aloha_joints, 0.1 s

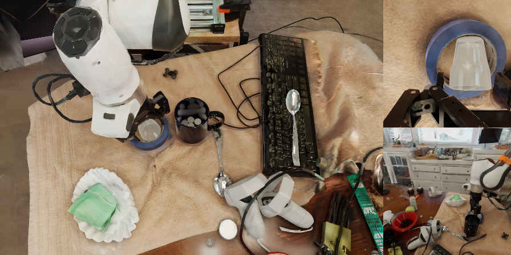R joints -8 17 10 -137 8 150 -41, 482 44 49, -6 14 -99, -56 82 15, 67. Camera 777 145 641, -45 0 -89, 0 100 1
[-0.140, 0.303, 0.180, -2.392, 0.133, 2.626, -0.709, 0.76]

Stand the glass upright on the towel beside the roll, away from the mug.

[-0.145, 0.311, 0.187, -2.383, 0.135, 2.624, -0.709, 0.76]
